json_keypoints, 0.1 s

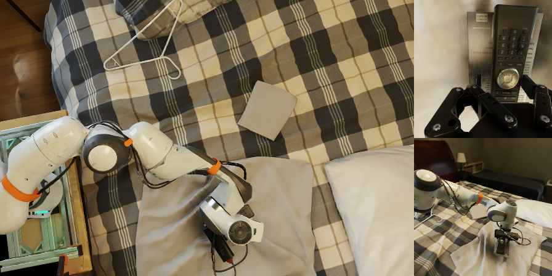R 643 -251 49, 0 0 -100, -37 93 0, 67. Camera 565 -127 1487, 3 15 -99, 98 -20 0
{"arm": {"points": [643.5, -250.7, 169.3, 659.3, -291.6, 49.3, 627.4, -210.4, 49.2]}}

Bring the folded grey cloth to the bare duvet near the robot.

{"arm": {"points": [643.9, -250.6, 170.1, 660.1, -291.1, 50.2, 628.2, -210.2, 50.1]}}
